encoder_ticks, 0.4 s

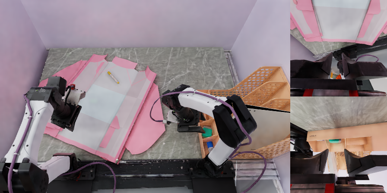R joints 36 96 58 -76 20 -39, 179 -273 87, -9 -50 -86, 98 -19 0, 58. L joints -1 64 59 -78 3 18, 153 304 155, 14 -6 -99, -34 -94 1, 34. Camera -177 8 937, 52 -3 -86, -2 -100 2
2462,3143,2711,1188,2281,1607,58,2039,2772,2723,1164,2081,2256,34

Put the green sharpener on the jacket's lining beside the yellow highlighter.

2456,3147,2680,1217,2275,1610,58,2039,2772,2723,1164,2081,2256,34
